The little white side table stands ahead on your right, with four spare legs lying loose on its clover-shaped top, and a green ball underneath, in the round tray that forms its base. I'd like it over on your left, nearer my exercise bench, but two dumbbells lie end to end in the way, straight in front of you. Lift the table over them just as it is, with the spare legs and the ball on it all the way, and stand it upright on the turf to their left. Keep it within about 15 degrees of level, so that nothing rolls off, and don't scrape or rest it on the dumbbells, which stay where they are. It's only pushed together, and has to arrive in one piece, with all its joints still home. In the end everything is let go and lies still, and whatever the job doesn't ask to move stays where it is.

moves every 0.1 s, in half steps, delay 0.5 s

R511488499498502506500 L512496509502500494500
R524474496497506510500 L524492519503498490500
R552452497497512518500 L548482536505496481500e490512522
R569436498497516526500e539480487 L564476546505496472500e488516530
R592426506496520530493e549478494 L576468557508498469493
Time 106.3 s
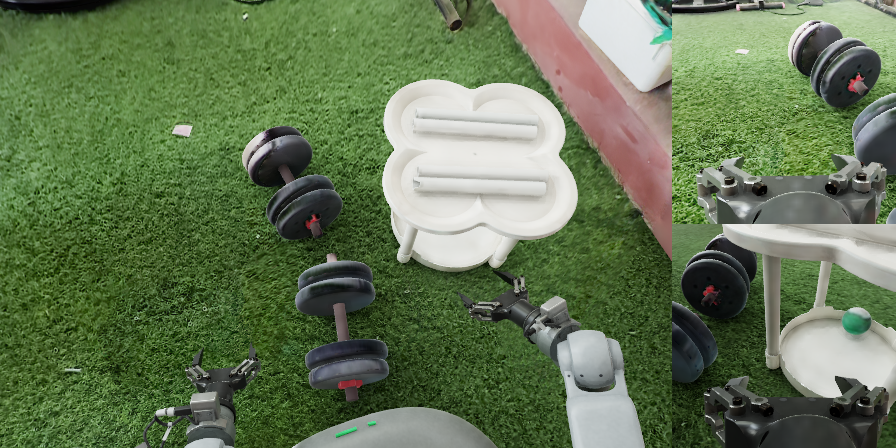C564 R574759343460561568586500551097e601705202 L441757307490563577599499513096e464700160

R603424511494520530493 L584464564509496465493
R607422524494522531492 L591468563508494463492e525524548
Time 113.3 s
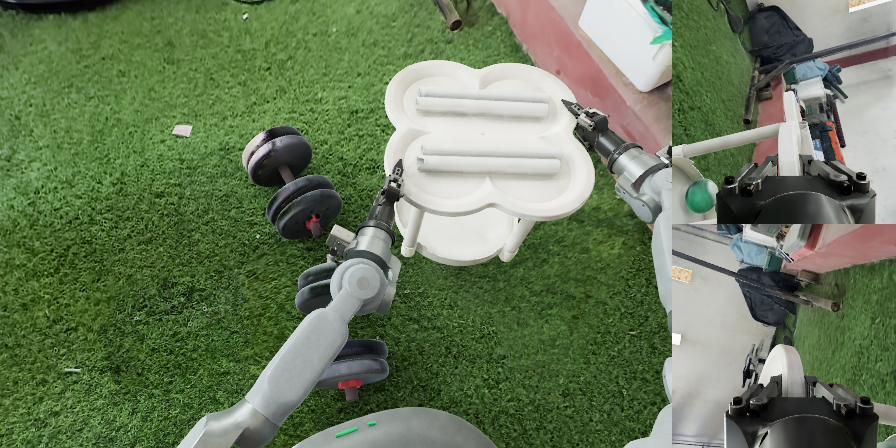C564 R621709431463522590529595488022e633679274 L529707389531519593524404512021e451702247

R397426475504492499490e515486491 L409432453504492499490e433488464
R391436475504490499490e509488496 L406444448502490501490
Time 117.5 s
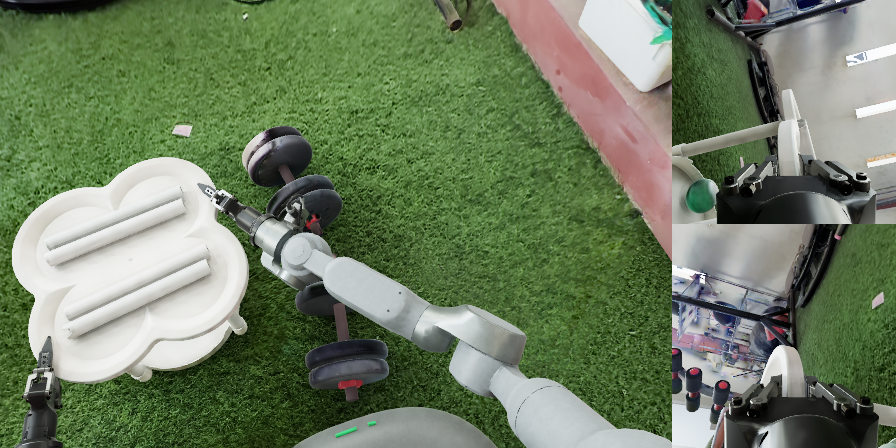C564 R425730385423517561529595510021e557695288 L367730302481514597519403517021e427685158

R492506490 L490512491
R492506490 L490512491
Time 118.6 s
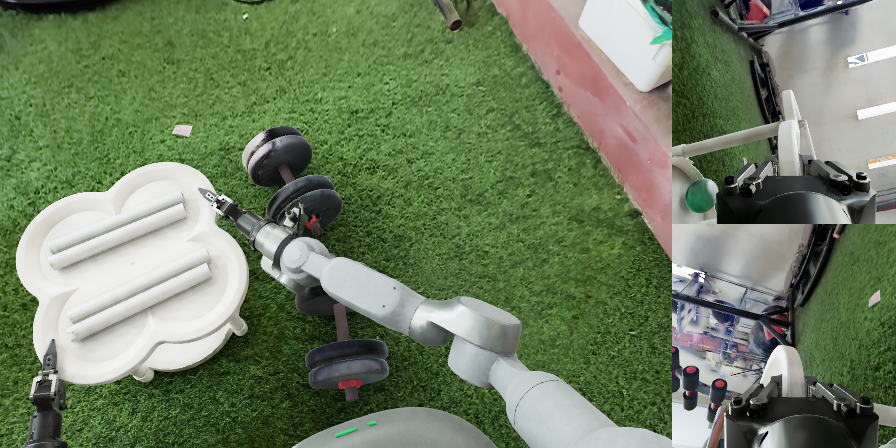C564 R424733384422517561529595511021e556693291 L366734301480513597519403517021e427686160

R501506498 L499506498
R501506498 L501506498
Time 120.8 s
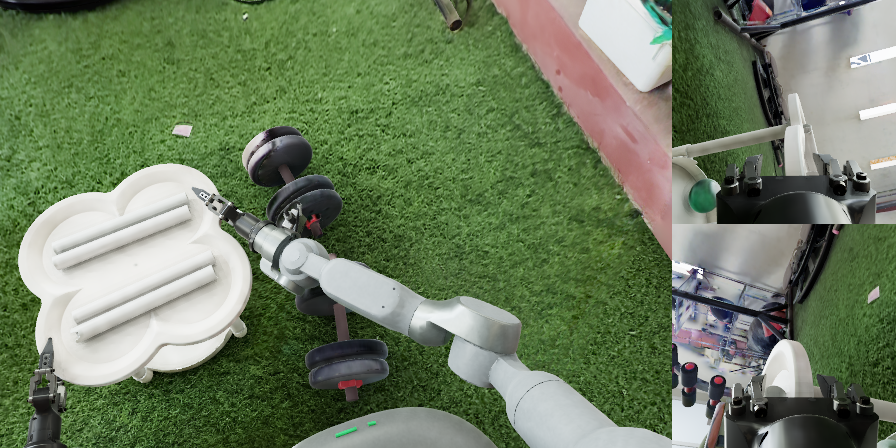C564 R425733383422518560529595510058e558694290 L365734300480513597519403517057e427685159

R557466451e585500492 L515472429
R541468463e563494498 L511472449e533474461
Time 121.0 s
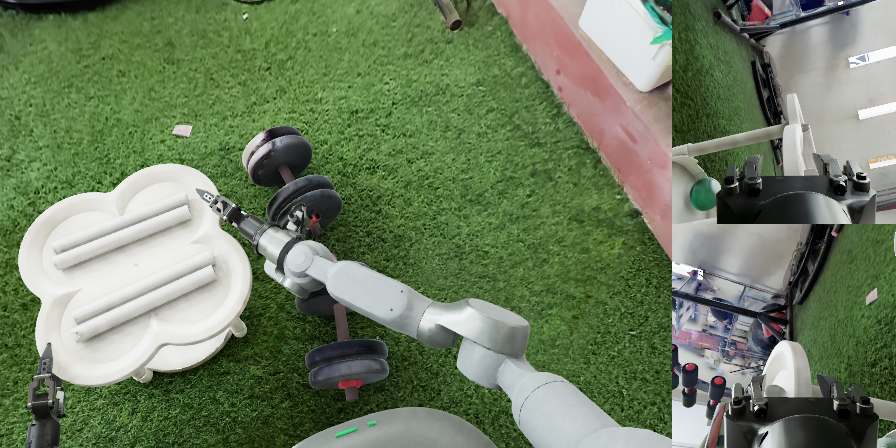C564 R429732380423518561530595510058e564696289 L366733295480513597519403517057e429683155

R518482478 L506478477e522490481
R505496489 L503492490
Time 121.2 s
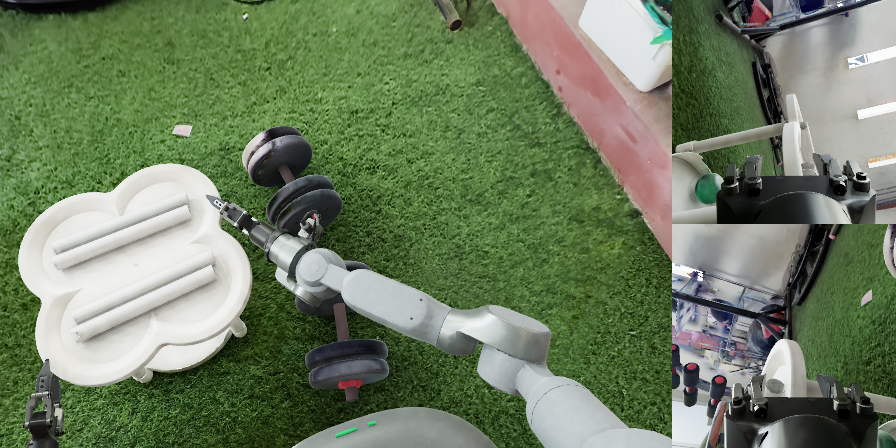C564 R436731375423518561530595510058e573698287 L368733286480513597519403517057e431679149

R500504494 L500500500
R499504496
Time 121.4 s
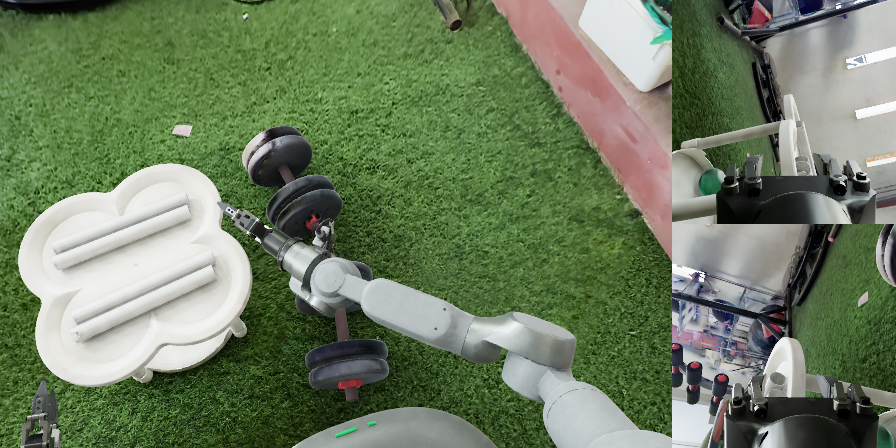C564 R442728370423518561529595510058e582698286 L370730278480514597518403518057e434675144

R497504495
R499504496
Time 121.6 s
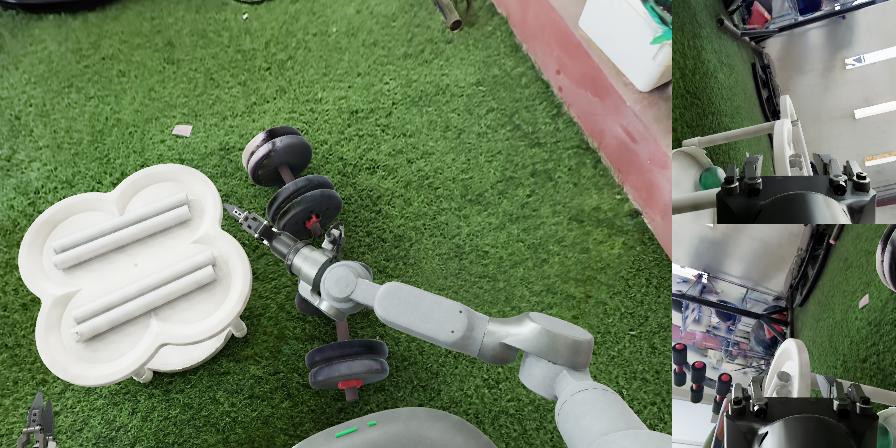C564 R445725368422517561529595511058e586698286 L371728276480513597518403517057e436674142

R499504496
hold
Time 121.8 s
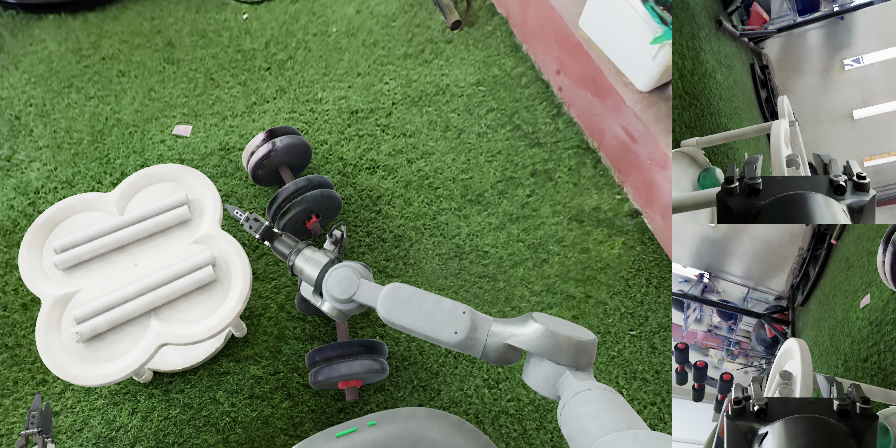C564 R445725368422517561529595511058e586698286 L371727276480513597519403517057e437674141

hold
hold
hold
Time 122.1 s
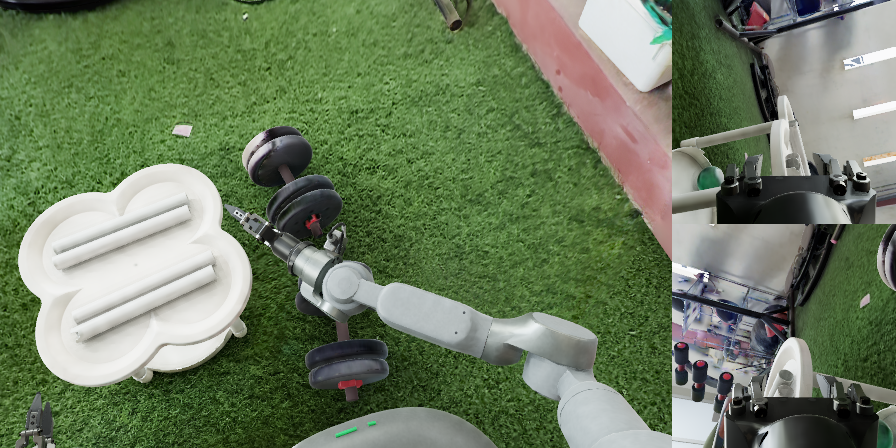C564 R445725368422517560529595511058e586698286 L371727276480513597519403517057e437674141

hold
hold
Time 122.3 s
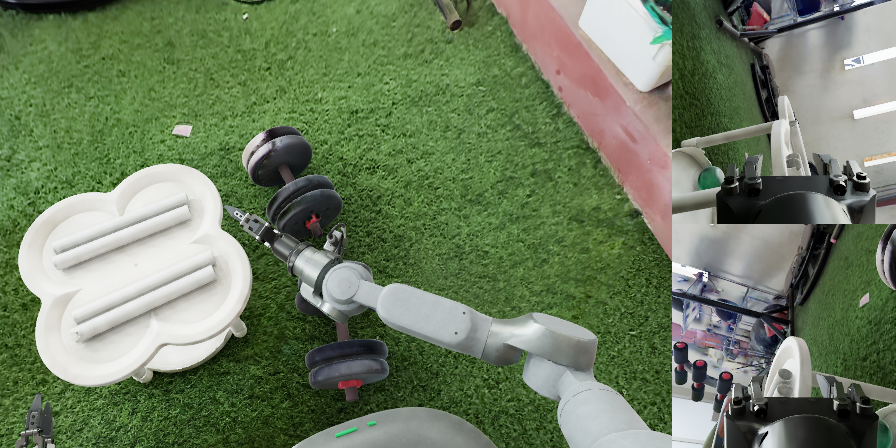C564 R444725368422518560529595510058e586698286 L371727276480513597519403517057e437674141

hold
hold
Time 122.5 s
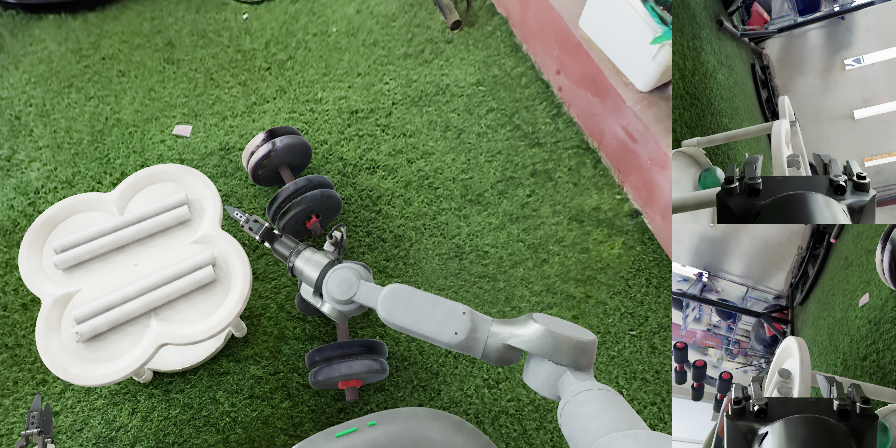C564 R444725368422518560529595510058e586698286 L371727276480513597519403517057e437674141

hold
hold
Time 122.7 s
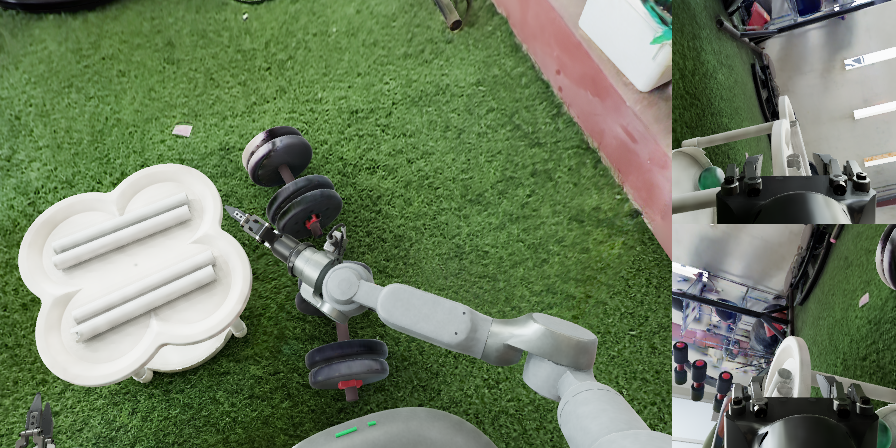C564 R444725368422518560529595510058e586698286 L371727276480513597519403517057e437674141

hold
hold
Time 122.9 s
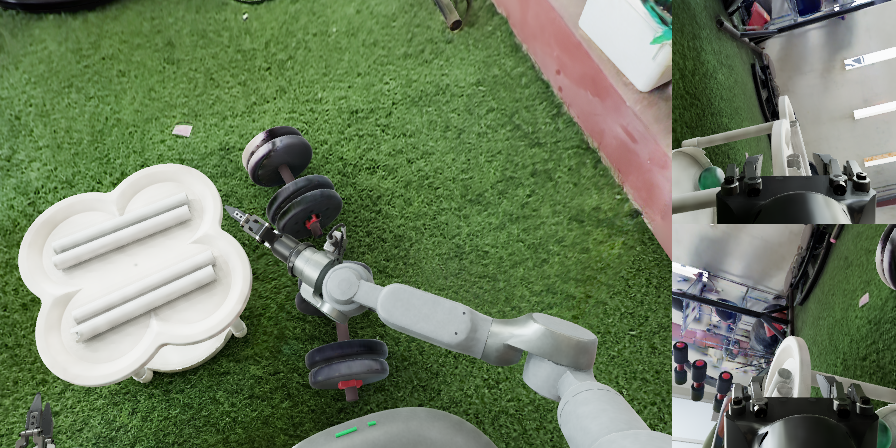C564 R444725368422518560529595510058e586698286 L371727276480513597519403517057e437674141

hold
hold
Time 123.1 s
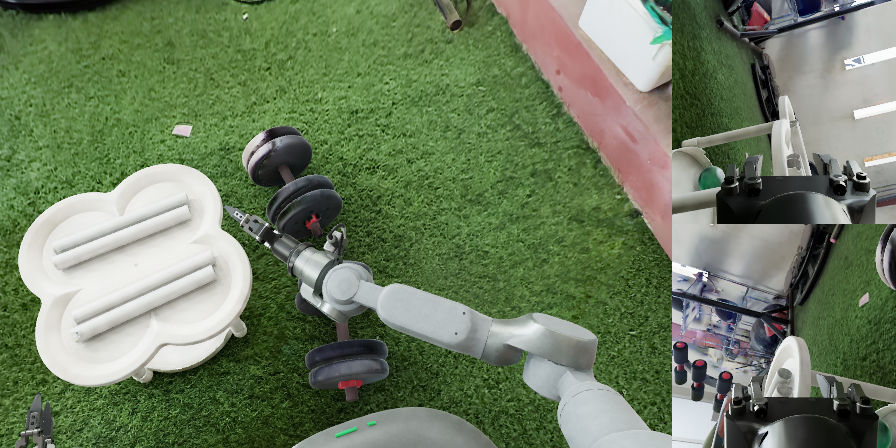C564 R444725368422518560529595510058e586698286 L371727276480513597519403517057e437674141

done
